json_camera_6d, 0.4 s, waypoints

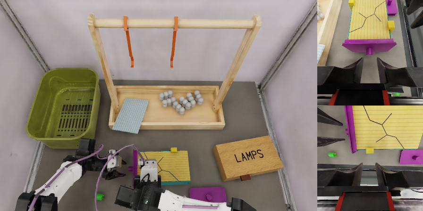R -42 333 862, -2 -2 100, 100 0 2, 43. L -149 270 961, 89 19 40, 4 86 -50, 46. Camera 1050, 1 -50 -86
{"right": {"position": [-0.042, 0.333, 0.862], "rotation": [-0.001, -1.000, -0.024, 1.000, -0.002, 0.024], "gripper": 0.043}, "left": {"position": [-0.149, 0.270, 0.961], "rotation": [0.447, -0.464, -0.765, 0.039, 0.864, -0.501], "gripper": 0.046}}

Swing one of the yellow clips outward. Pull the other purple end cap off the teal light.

{"right": {"position": [-0.046, 0.330, 0.877], "rotation": [-0.007, -0.997, -0.072, 1.000, -0.008, 0.013], "gripper": 0.044}, "left": {"position": [-0.149, 0.270, 0.961], "rotation": [0.447, -0.464, -0.765, 0.039, 0.864, -0.501], "gripper": 0.046}}
